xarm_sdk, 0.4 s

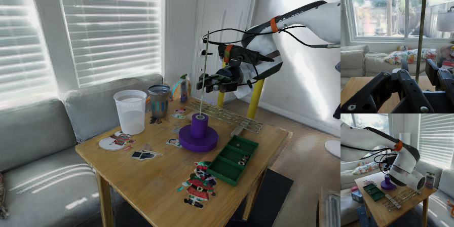R 561 -25 201, 27 96 1, 96 -27 0, 32. Camera 380 534 424, 41 -77 -48, -88 -48 2
arm.set_servo_cartesian([560.6, -25.2, 201.5, 13.0, -89.6, -118.7])
arm.set_gripper_position(311)

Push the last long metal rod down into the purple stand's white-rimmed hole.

arm.set_servo_cartesian([561.2, -26.2, 202.7, -87.3, -89.8, -18.4])
arm.set_gripper_position(3)
